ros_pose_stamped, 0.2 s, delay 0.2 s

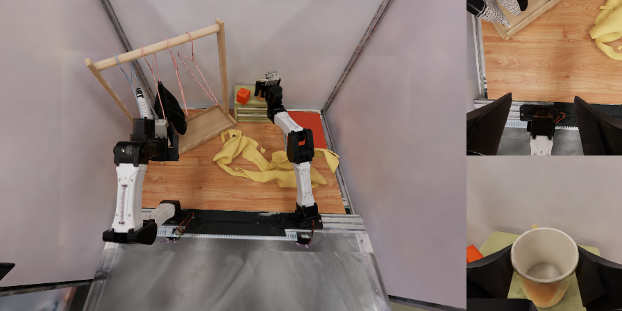R 694 -130 260, 98 20 9, 20 -98 0, 77. L 190 304 300, 60 0 -80, 0 -100 0, 87. Camera -195 11 954, 51 2 -86, 3 -100 -1
right_pose: {position: {x: 0.6940, y: -0.1297, z: 0.2603}, orientation: {x: -0.673, y: -0.070, z: -0.733, w: 0.074}}
right_gripper: {position: 0.0774}
left_pose: {position: {x: 0.1903, y: 0.3038, z: 0.2999}, orientation: {x: -0.949, y: -0.001, z: -0.314, w: 0.002}}
left_gripper: {position: 0.0869}

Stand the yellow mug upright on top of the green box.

right_pose: {position: {x: 0.6982, y: -0.1309, z: 0.2599}, orientation: {x: -0.666, y: -0.073, z: -0.738, w: 0.081}}
right_gripper: {position: 0.0668}
left_pose: {position: {x: 0.1900, y: 0.3040, z: 0.2999}, orientation: {x: -0.949, y: -0.001, z: -0.314, w: 0.002}}
left_gripper: {position: 0.0876}
